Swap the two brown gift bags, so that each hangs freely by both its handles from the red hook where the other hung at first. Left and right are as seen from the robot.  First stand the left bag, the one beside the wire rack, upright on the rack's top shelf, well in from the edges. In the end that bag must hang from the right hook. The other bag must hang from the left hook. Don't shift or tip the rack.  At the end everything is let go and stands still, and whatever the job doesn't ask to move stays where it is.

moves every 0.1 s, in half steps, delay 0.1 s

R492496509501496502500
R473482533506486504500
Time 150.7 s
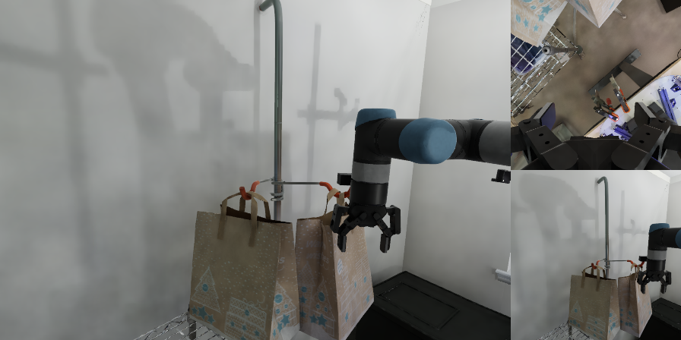C511 R560576408498600499600502505085

R443462568512468511500
R406442608520450516500
R368424645528432520500
R333412674536416524500
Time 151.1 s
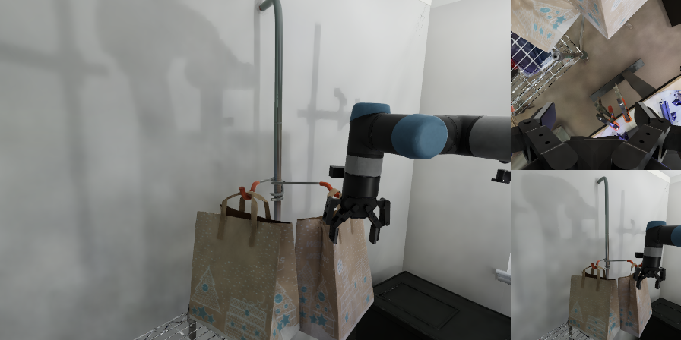C511 R554572415494600503599505516085

R362430640529432517500
R344430649534426518500
R331432649537422517500
R314432655540418518500
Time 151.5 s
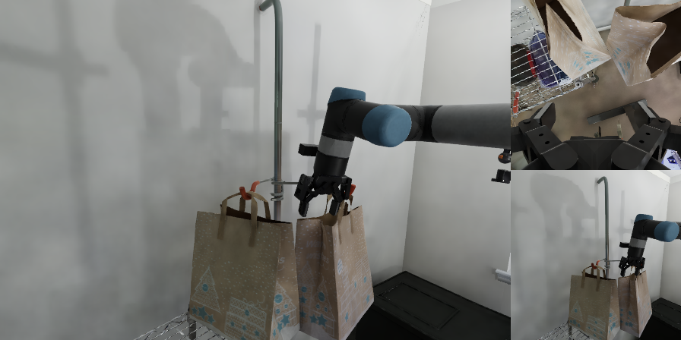C511 R536563434483598513588509547085

R312436647542418517500
R328446627539428514500
R366462595531444510500
R409476561521462506500
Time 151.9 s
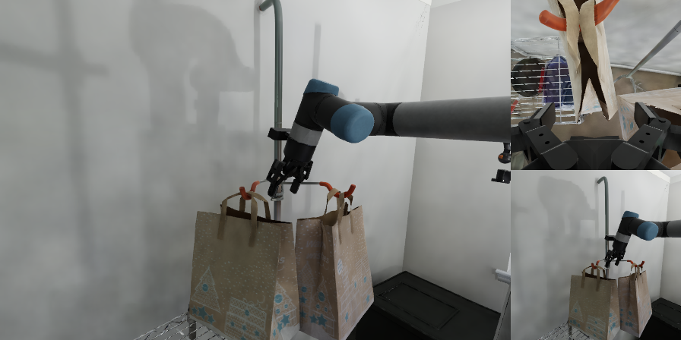C511 R515555451470593522568504574085

R444488534512478504500
R470496517505488502500
R486500507503494501500
R492502503
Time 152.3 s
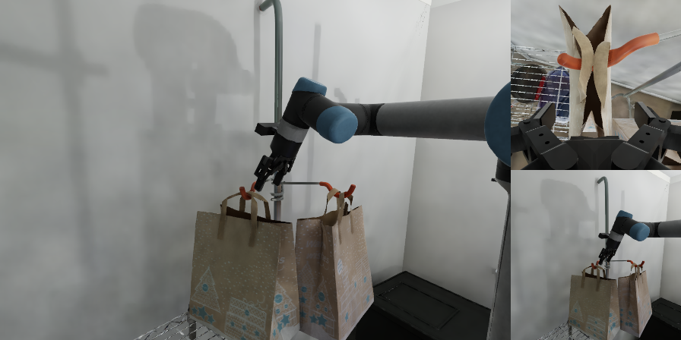C511 R506552457466591524558500581085

R496504499
R497504499
hold
hold
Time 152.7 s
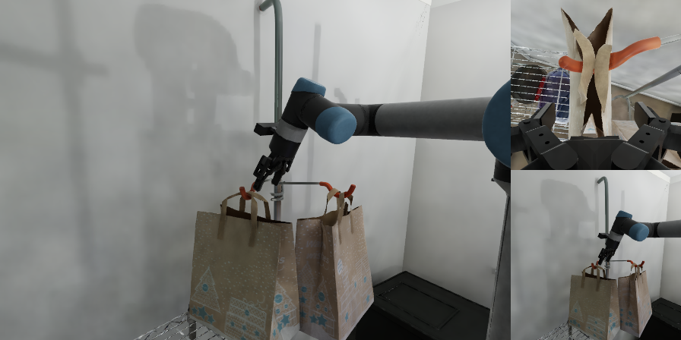C511 R506552457465590524557500582085

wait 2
R502514499
R501526497
R501536497
R501544497
R501548497500502500500
R501550497
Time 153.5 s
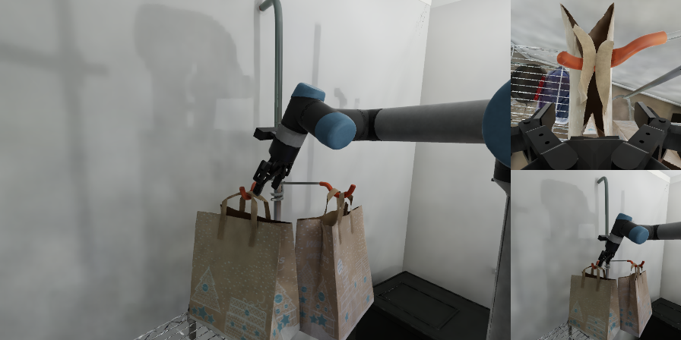C511 R506556457465590524557500582085

R501550497
R501550497
R499550498
R498548501
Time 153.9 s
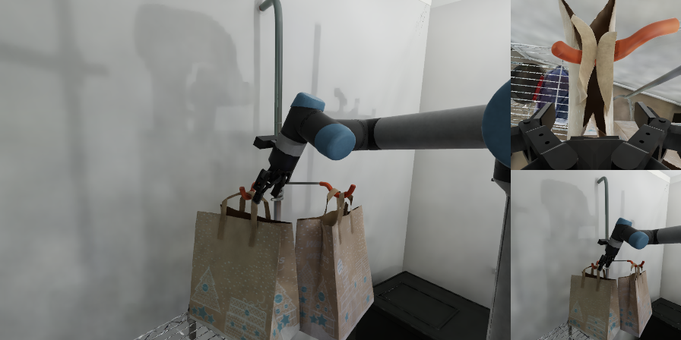C511 R506562457465590524557500582085

R496546501499502498500
R497544503
R495540504
R497532503
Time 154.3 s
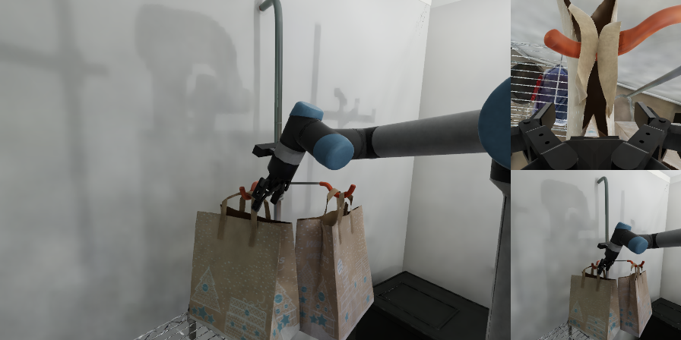C511 R505567457465591525558500582085

R497530503
R496526506
R496526506
R496524506
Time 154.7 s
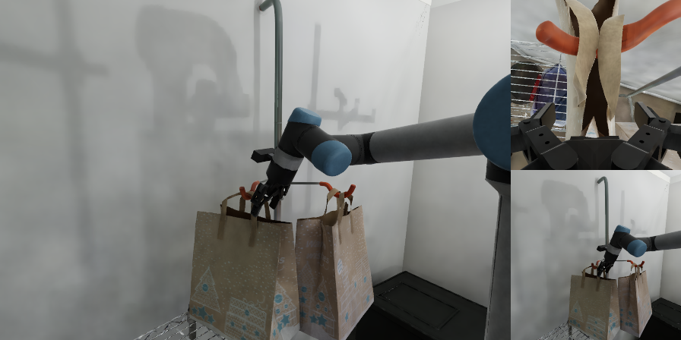C511 R504571457466591524558500582085

R496522506
R495522504
R495520504
R495518504
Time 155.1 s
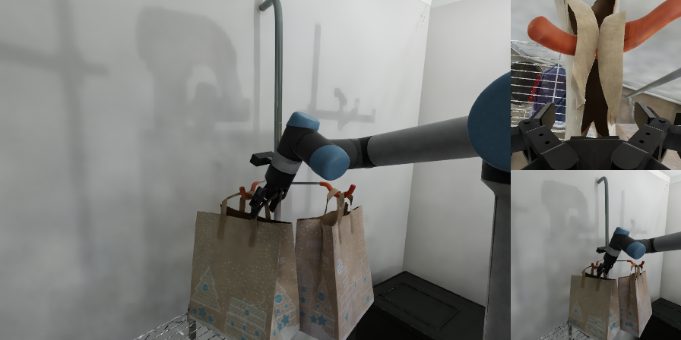C511 R503573458466591524558500582085

R497514503
R499512503
R499512503
R499512503
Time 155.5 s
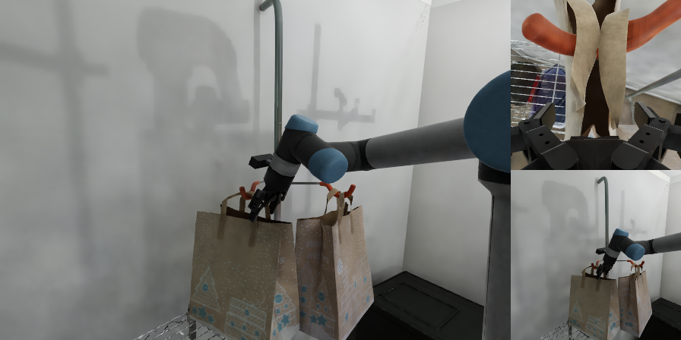C511 R503575458466591524558500582085

R499512503
R499512503
R499510503
R499510503
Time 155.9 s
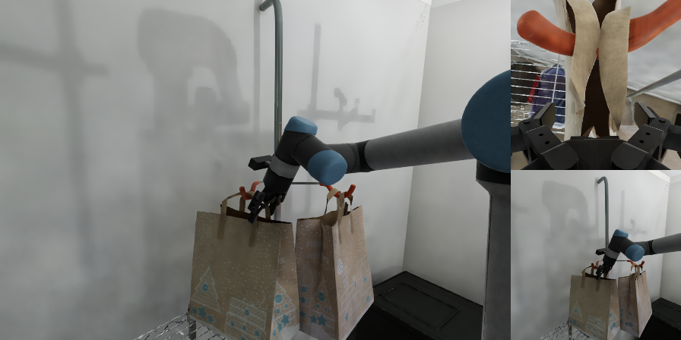C511 R502576458466591524558500582085

R499510503
R499510503
R499510503
R499510503
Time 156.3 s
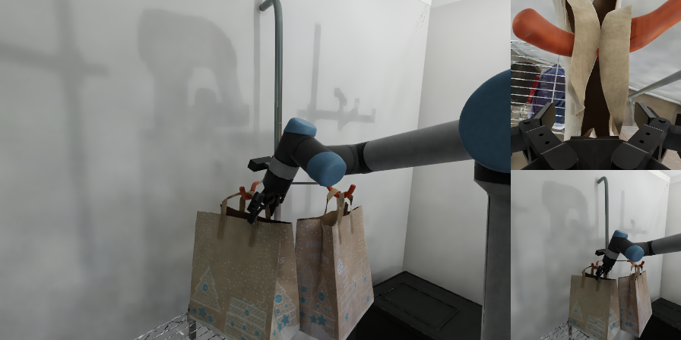C511 R502577459466591524558500582085

R499510503
R501510502
R501510502
R501508502500502500460
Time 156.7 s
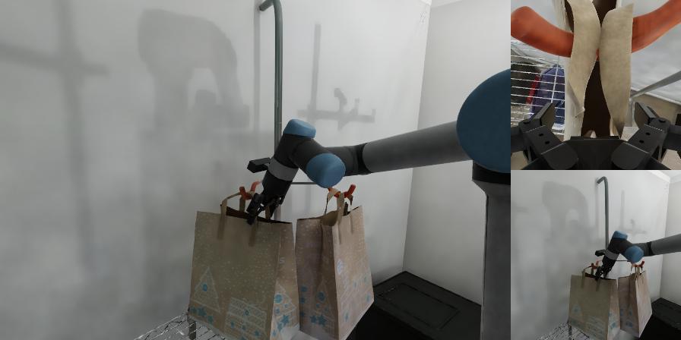C511 R502578459466591524558500582085

R501506502500502500460
R501504502500502500460
hold
R503504501500502500460
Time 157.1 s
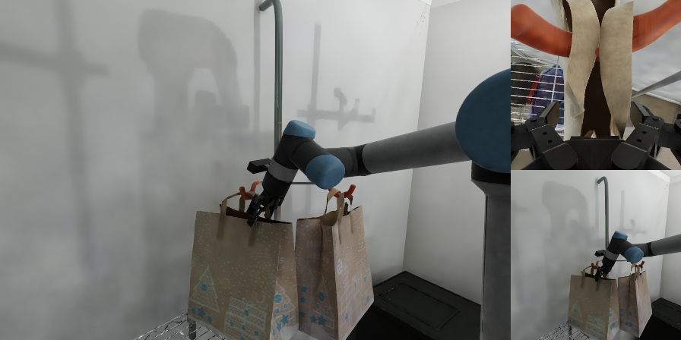C511 R502578459465591525558500581070

R502502499500500500460
R502502499500500500460
R502500499500500500460
R502500499500500500460
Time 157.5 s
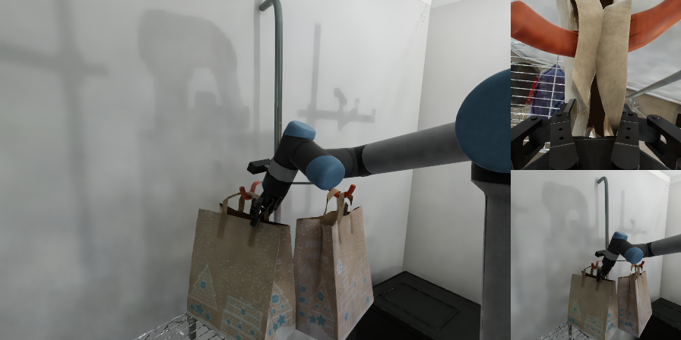C511 R502578459466591525559500581035

R500498500500500500471
R500498500500500500484
R500498500500500500485
R500500500500500500485
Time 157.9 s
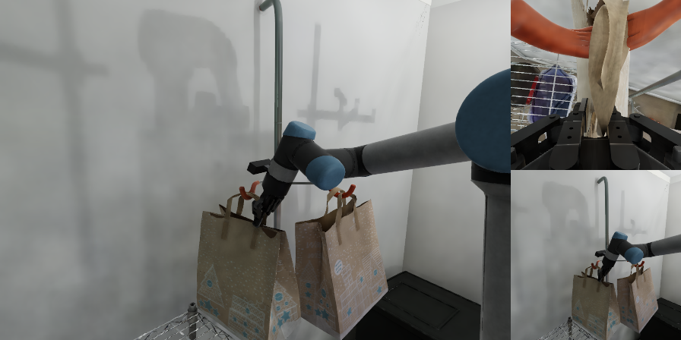C511 R502579459466591525559500581015

R500500500500500500485
hold
hold
hold
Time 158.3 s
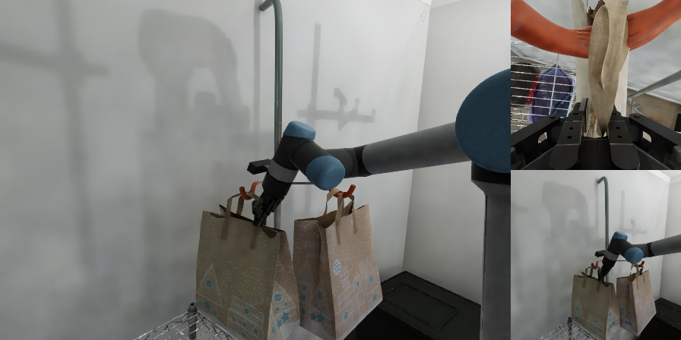C511 R502579459466591525559500581015

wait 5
R500486500
R499476498
R499470498
R498460494
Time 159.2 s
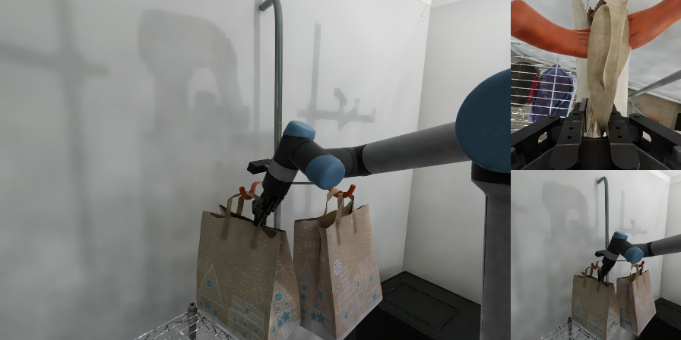C511 R502578459466591524559500581014

R497454492
R497454491
R494456483
R493458475
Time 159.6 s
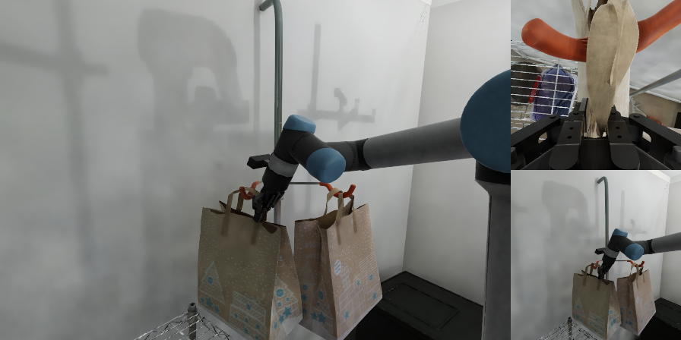C511 R502574458466591524559500581014

R493460473
R488464466
R487470462
R484474459
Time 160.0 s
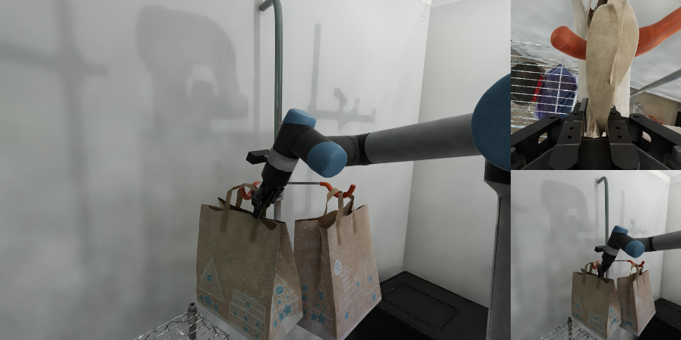C511 R501571455466591524559500581014

R482476460
R483482462
R485486463
R486490465
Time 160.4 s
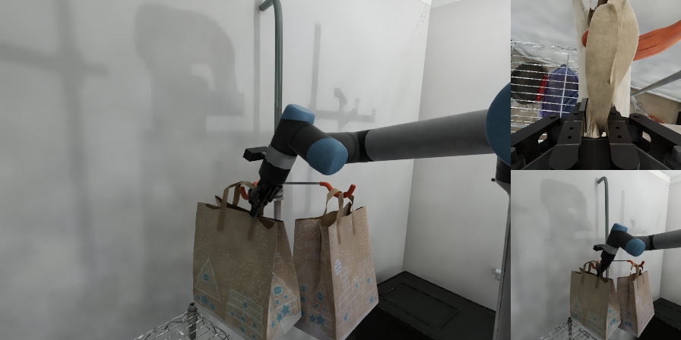C511 R499568450466591524559500581014

R486492467
R487492468
R490494472
R491494474
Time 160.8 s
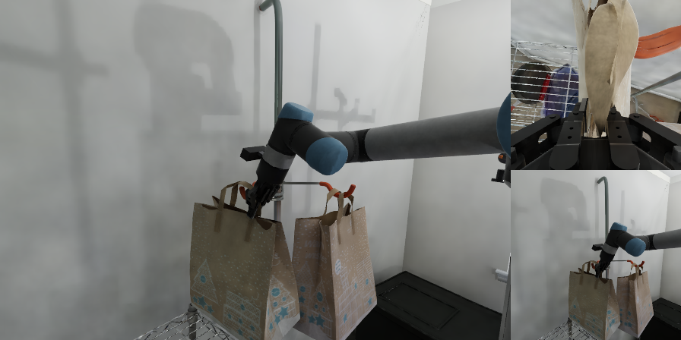C511 R498568447466591525559500581014

R492494477
R493494479
R494494483
R494494483
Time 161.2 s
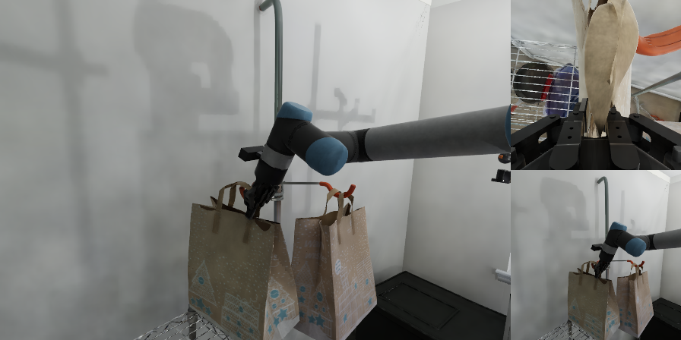C511 R497567444466591525559500581014

R493496486
R493496486
R494496487
R495496487
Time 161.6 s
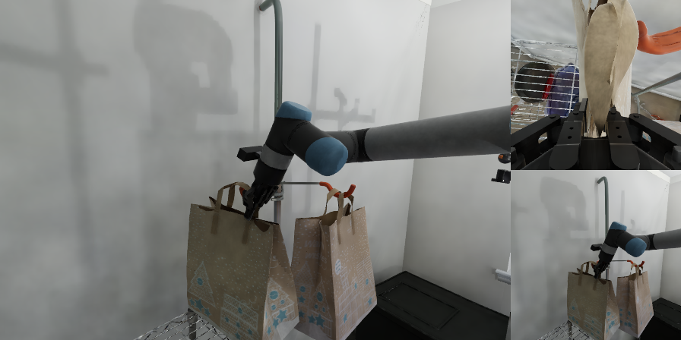C511 R496567443466591524559500581014

R496496489
R496496489
R497496491
R497494491
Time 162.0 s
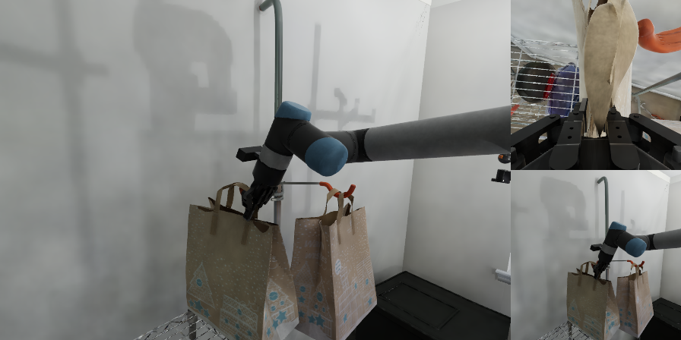C511 R496567441466591524559500581014

R497494491
R495494491
R495494491
R495496491
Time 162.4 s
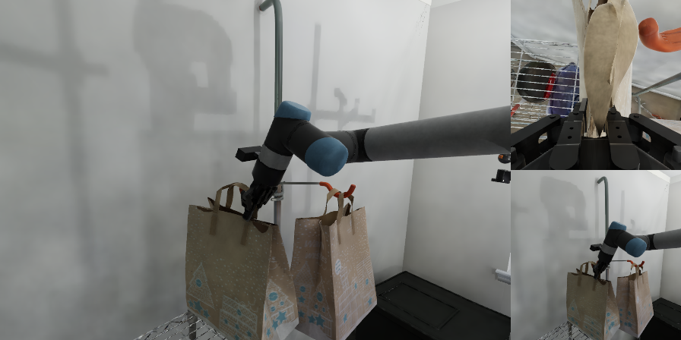C511 R495567440466591524559500581014

R496496489
R497496491
R497494492
R498494494
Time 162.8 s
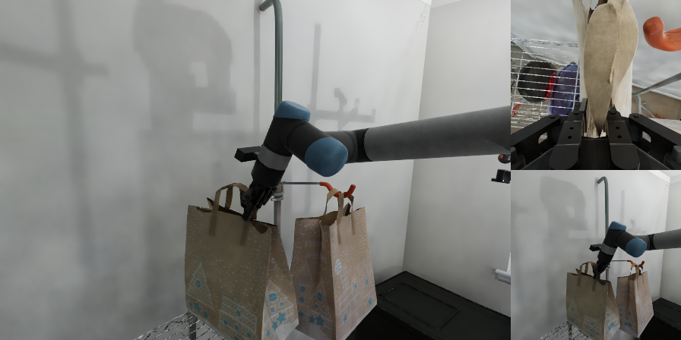C511 R495567439466591524559500581014

R499494496
R499496496
R499496496
R499496498
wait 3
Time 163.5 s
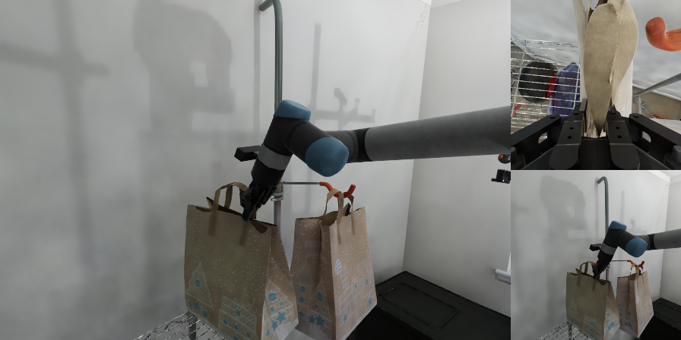C511 R495567439466591525559500581014

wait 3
R494500500499498498490
R480500496499490496490
R459500491497476492490
R433500485495460491490
R407502477494444487490
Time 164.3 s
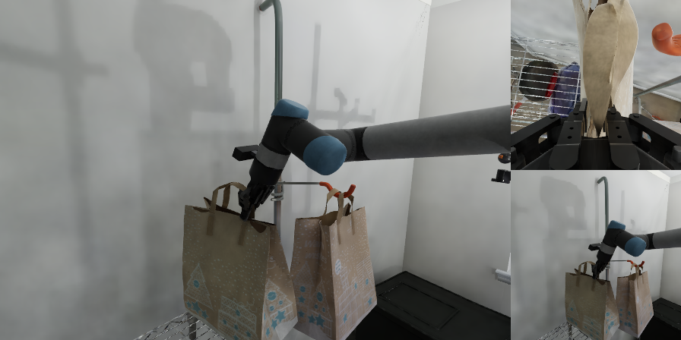C511 R493566438466591523555500583014

R383502466493430486490
R364506454492416484490
R346510441490406484490
R337514427489396487490
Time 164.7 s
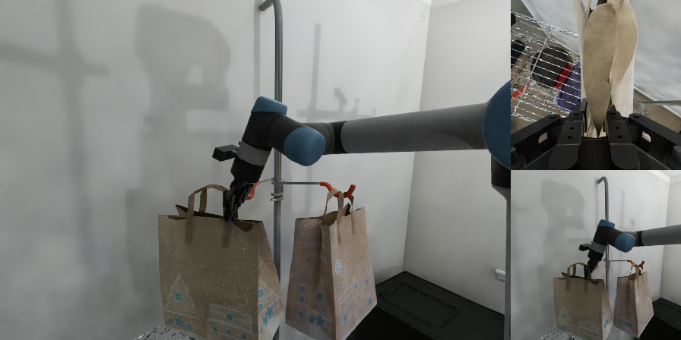C511 R480567435467593512531499595014

R330518412487392487490
R330524400487388492490
R335528390485388494490
R345532382484390497490
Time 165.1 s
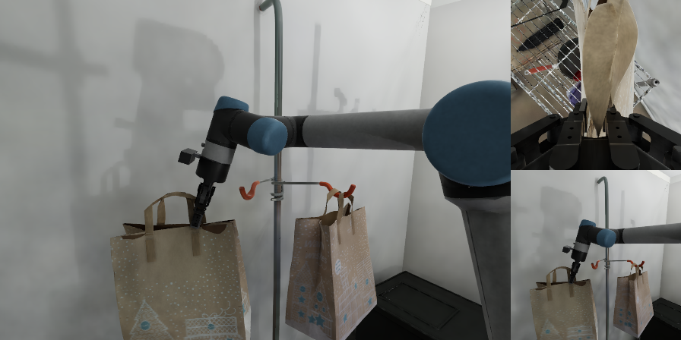C511 R461568425471595493487503599014

R357536378483396500490
R372536379484404501490
R388536384484414503490
R407534396485426505490
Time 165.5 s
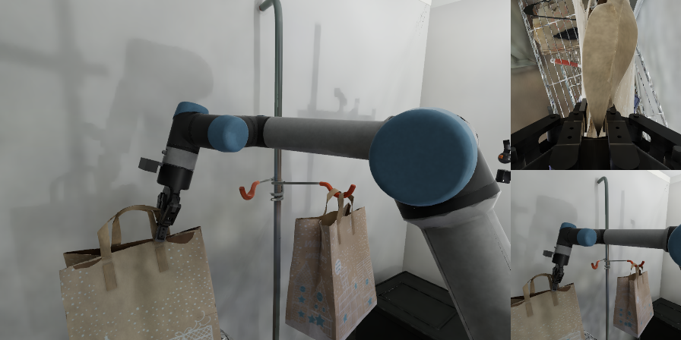C511 R443572411478595476446509584014

R428530413487440505490
R448524435489456504490
R466516457492472503490
R481512475496484501490
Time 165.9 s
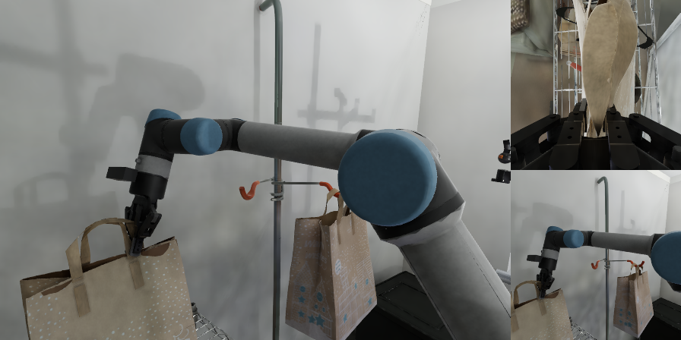C511 R434575400484593466426512566014

R489508487498492501490
R494506494
R495506498
R496506499
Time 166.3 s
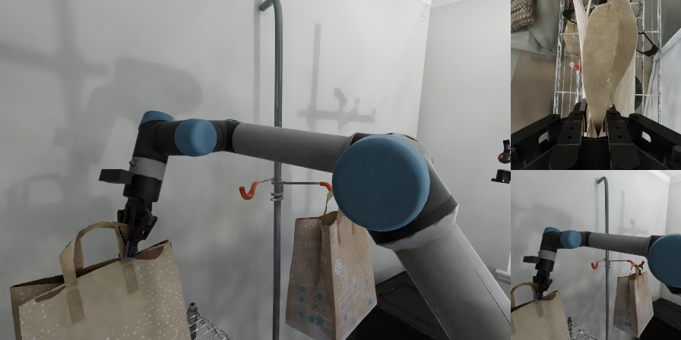C511 R433575397486592464423512562014

R496504499
R497504499
hold
hold
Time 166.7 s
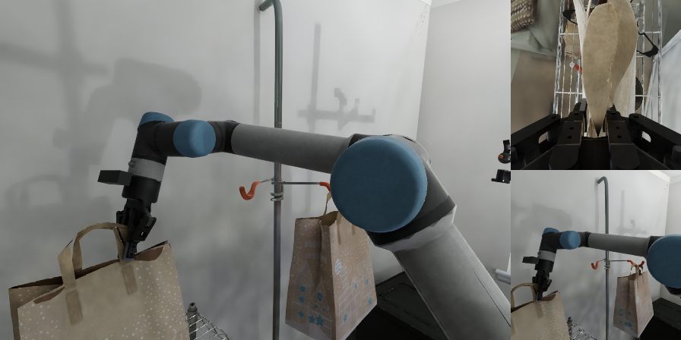C511 R432576397486592464423512562014

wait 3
R503502501497500499490
R503506501
R503510501497500497490
R501512504
R501512504
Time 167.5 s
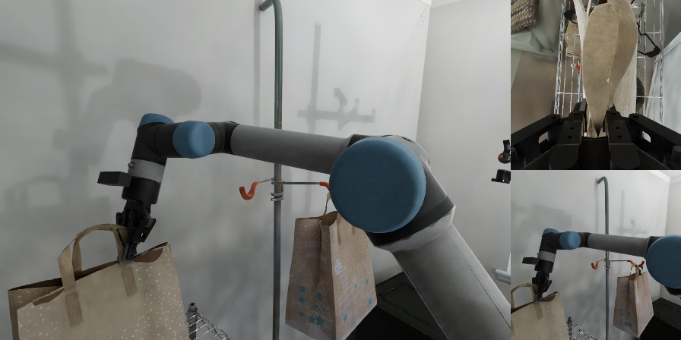C511 R432577397486592463422514562014

R502512506497500497490
R502510506
R502510506
R502508506
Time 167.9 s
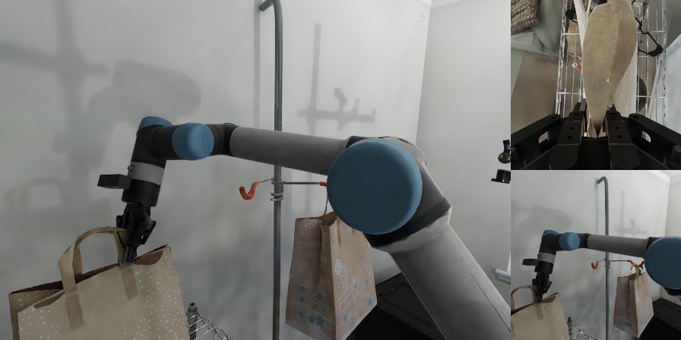C511 R432578397488592462423515561014

R502508506497500497490
R502508506
R501510504
R501510504
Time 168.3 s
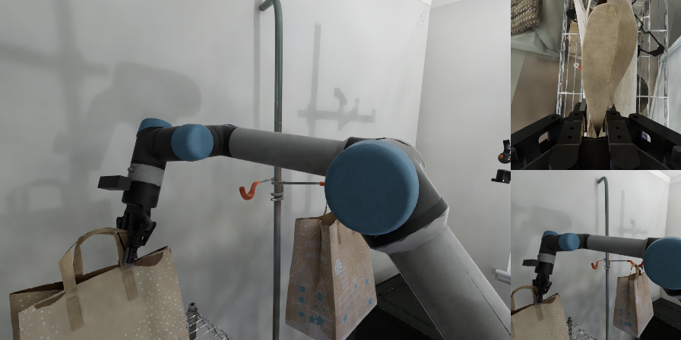C511 R432579397488591461423516561014

R501510504
R502510506499500496490
R504512505
R504512505
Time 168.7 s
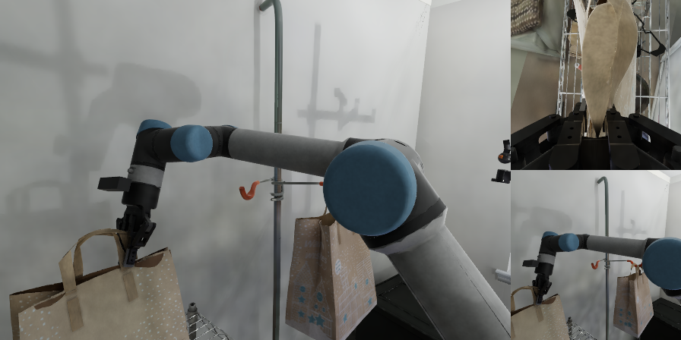C511 R432580397489591460423517561014

R504512505
R504512505
R503510503
R503510503
R503510503
R503510503
R503510503
R503510503
R503510503
R503510503
R503510503
R503510503
R503510503
R503510503
R501506502
R500500500500500500490
R500500500500500500540
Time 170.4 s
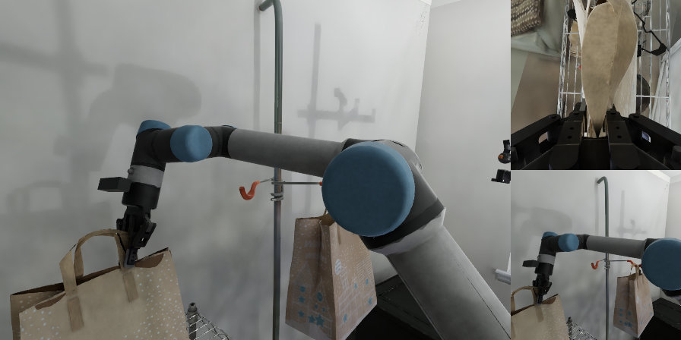C511 R432580397489591460423517561014

R500500500500500500540
R500500500500500500540
R500500500500500500540
R500500500500500500540
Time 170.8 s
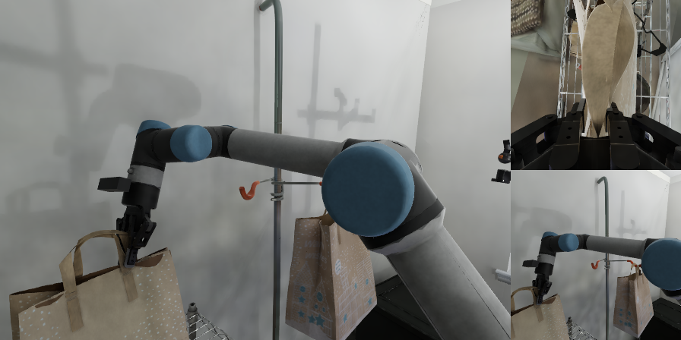C511 R432580397489591460423517561025

R500500500500500500540
R500500500500500500539
R500500500500500500531
R500500500500500500529
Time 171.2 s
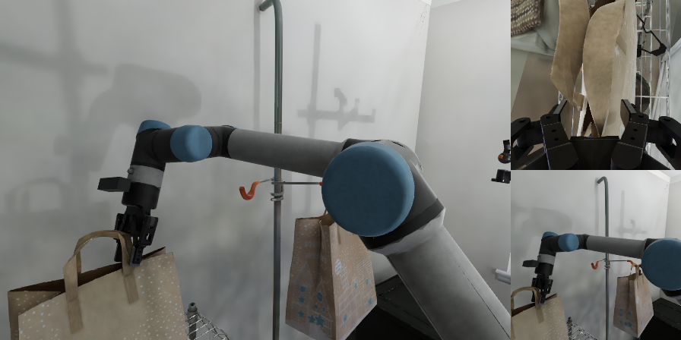C511 R432580397489591460423517561061

R500500500500500500519
R500500500500500500506
hold
hold
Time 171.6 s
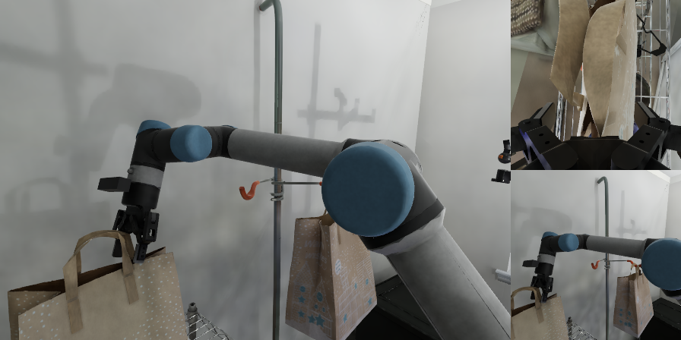C511 R432580397489591460423518561085

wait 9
R513490519
R546464567503500503500
R599424633506502504500
R665376703510504509500
R650390677507504508500
R705360709510504509500
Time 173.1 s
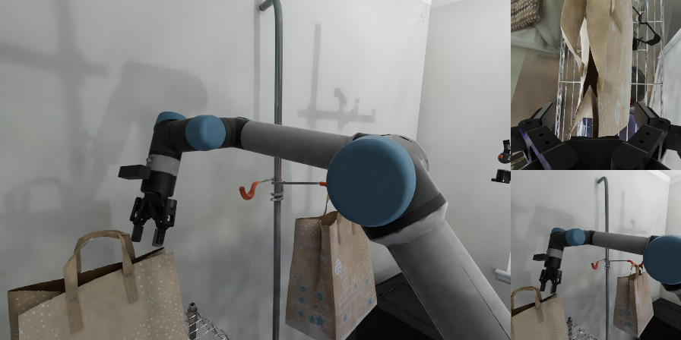C511 R441573411487591462423515562085

R663392653508502506500
R724366677511504507500
R676394630508502506500
R737366647511504507500
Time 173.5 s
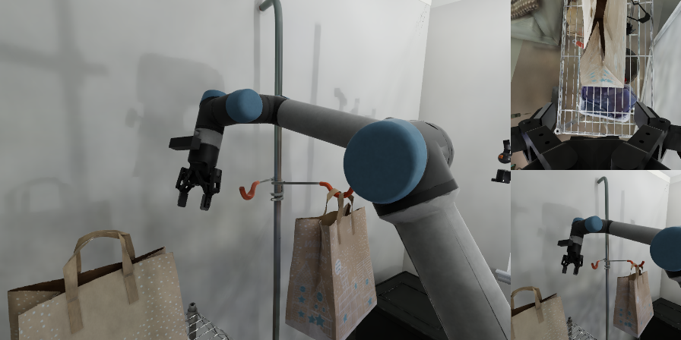C511 R463559432484592465423511563085

R687396607508502506500
R739374612511504507500
R688402579508502506500
R727388576510502505500
